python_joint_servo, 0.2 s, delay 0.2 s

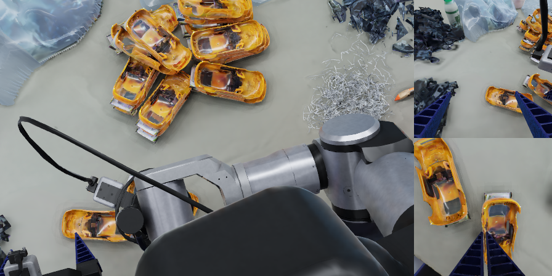R joints -43 -14 70 -95 -27 83 -53, 237 47 36, 16 16 -97, 72 -70 0, 7. L joints 49 19 -12 -140 10 27 93, 241 225 154, 80 -12 -59, -16 -99 -2, 103. Camera 127 -7 1180, 16 -7 -98, -41 -91 0
right.servo_j([-0.743, -0.240, 1.222, -1.663, -0.467, 1.448, -0.926])
right.gripper.move(0.007)
left.servo_j([0.859, 0.329, -0.201, -2.438, 0.173, 0.473, 1.617])
left.gripper.move(0.103)

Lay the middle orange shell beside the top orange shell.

right.servo_j([-0.782, -0.313, 1.160, -1.820, -0.546, 1.556, -0.935])
right.gripper.move(0.018)
